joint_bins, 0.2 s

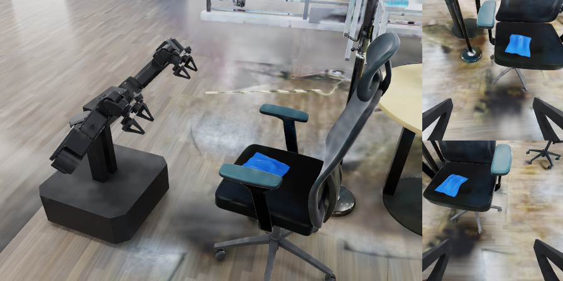R joints -111 60 60 -106 -81 -36 89, 551 -319 365, 80 13 -58, 15 -99 -1, 99. L joints 138 -46 -92 120 86 77 -87, 506 223 362, 80 5 -59, 7 -100 1, 99. Torso joints 300. Base. Camera 1309 -1459 1208, -31 76 -56, 92 38 0

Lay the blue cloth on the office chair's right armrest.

128 128 128 128 128 128 128 253 128 128 128 128 128 128 128 253 128 135 132 127
